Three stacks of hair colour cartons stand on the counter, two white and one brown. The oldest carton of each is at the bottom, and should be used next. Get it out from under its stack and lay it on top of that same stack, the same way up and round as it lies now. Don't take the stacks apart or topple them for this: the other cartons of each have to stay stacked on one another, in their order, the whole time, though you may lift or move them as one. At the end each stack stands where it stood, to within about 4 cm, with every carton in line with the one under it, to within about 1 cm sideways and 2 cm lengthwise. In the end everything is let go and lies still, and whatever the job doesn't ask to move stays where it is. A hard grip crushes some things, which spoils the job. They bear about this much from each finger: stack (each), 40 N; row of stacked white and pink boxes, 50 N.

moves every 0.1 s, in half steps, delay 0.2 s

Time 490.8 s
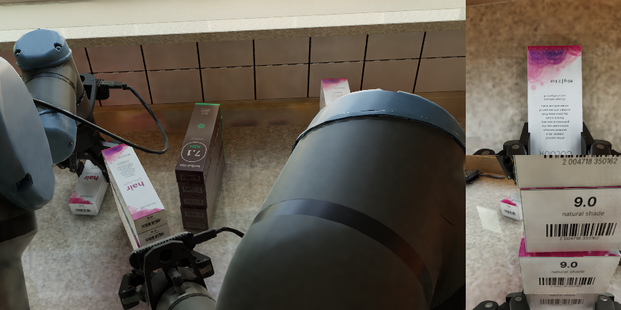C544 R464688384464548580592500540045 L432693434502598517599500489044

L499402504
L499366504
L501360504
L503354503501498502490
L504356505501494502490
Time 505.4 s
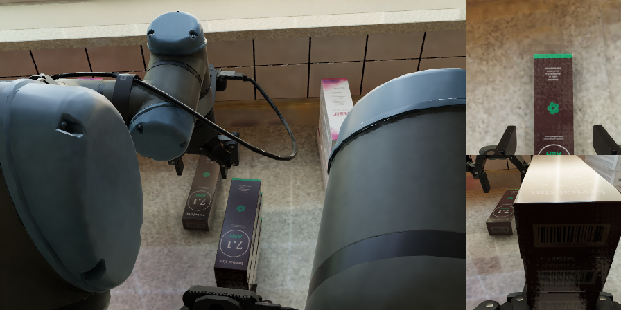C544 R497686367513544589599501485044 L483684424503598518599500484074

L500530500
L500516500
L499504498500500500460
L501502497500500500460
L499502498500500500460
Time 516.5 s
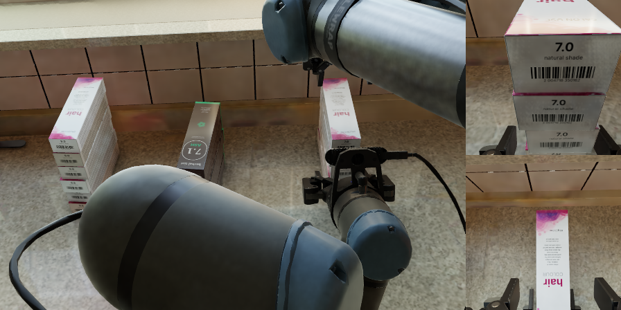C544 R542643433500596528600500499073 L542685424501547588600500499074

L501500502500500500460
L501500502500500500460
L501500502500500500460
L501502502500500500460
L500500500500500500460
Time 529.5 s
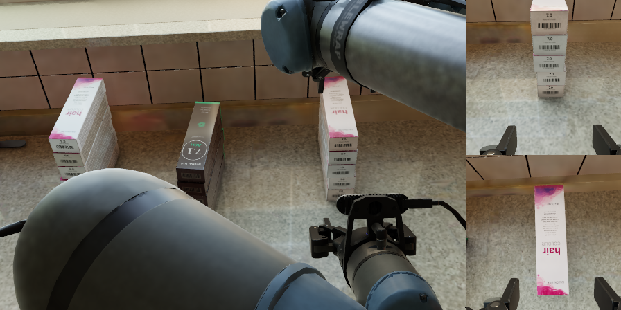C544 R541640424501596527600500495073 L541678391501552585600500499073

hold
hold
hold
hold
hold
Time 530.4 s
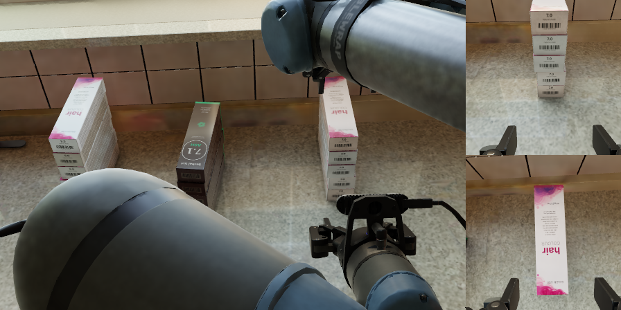C544 R541640424502596527600500495073 L541678391501552585600500499073

done
